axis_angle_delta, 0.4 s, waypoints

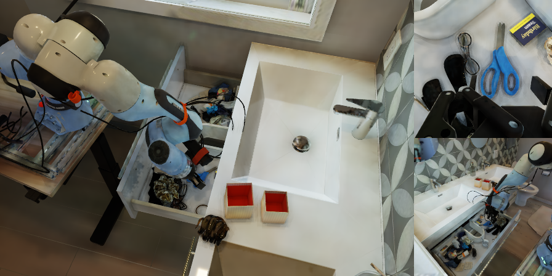R 517 6 -222, 18 37 -91, 87 -50 -3, 80. Camera 790 -544 930, -22 52 -82, 92 39 0

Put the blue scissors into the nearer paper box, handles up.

position: 0.0 0.3 -3.4; rotation: -0.39 -0.86 -0.32 1.0; gripper: 8.1
